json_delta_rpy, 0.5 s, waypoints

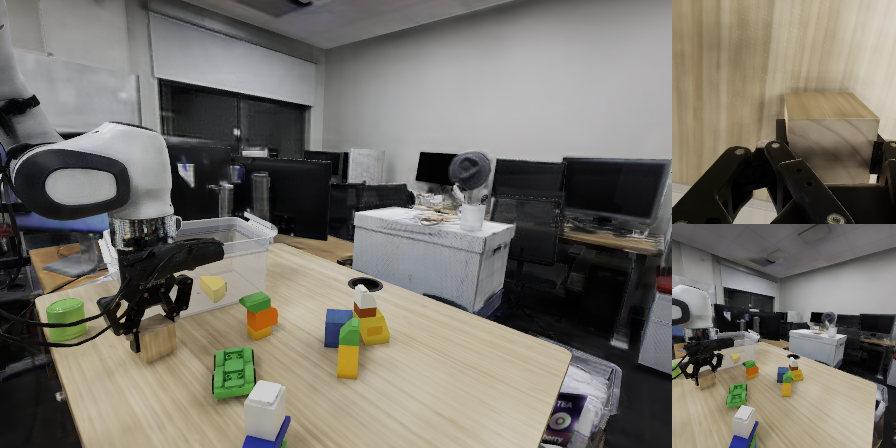R 354 -57 28, 0 1 -100, -100 0 0, 52. Camera 135 -585 356, 79 57 -23, 59 -80 5

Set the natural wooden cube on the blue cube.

{"arm": {"position": {"x": 47.5, "y": -50.6, "z": 106.4}, "rotation": {"roll": -0.2, "pitch": 0.2, "yaw": -3.2}, "grip": 0.14}}
